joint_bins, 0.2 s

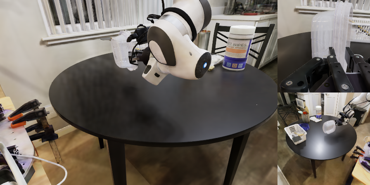R joints -30 47 -2 -100 70 82 27, 574 -45 139, 18 98 -10, 98 -17 8, 22. Camera 133 -558 311, 59 66 -47, 73 -68 -4

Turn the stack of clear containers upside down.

130 128 126 128 129 127 178 1
